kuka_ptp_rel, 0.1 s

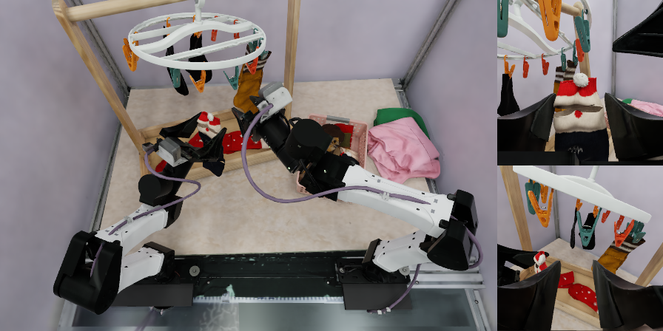R joints 60 79 70 20 23 -10, 294 49 421, 79 59 17, 59 -81 7, 47. L joints -21 63 20 80 17 -7, 296 139 348, 63 -54 56, -62 -79 -6, 71. Camera -158 16 955, 48 4 -88, 0 -100 -4

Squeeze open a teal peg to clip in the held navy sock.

R: PTP_REL {A1 0.10, A2 0.90, A3 -0.14, A4 2.28, A5 0.42, A6 -0.42}
R: GRIP(47.4)
L: PTP_REL {A1 0.12, A2 0.06, A3 0.01, A4 0.08, A5 0.09, A6 -0.07}
L: GRIP(61.3)
